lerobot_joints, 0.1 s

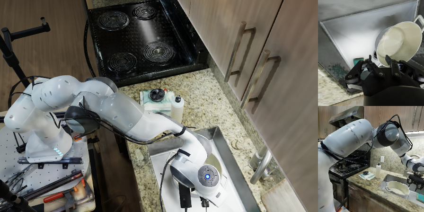R joints -34 51 -7 -78 21 129 -37, 596 -440 12, 12 13 -98, 24 96 15, 55. Camera 312 -738 1149, 17 57 -80, 96 -28 0
{"j1.pos": -34.0, "j2.pos": 51.4, "j3.pos": -6.7, "j4.pos": -77.5, "j5.pos": 21.1, "j6.pos": 128.9, "j7.pos": -36.7, "grip.pos": 63}

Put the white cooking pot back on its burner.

{"j1.pos": -33.5, "j2.pos": 53.2, "j3.pos": -7.2, "j4.pos": -74.6, "j5.pos": 20.1, "j6.pos": 125.1, "j7.pos": -34.3, "grip.pos": 63}
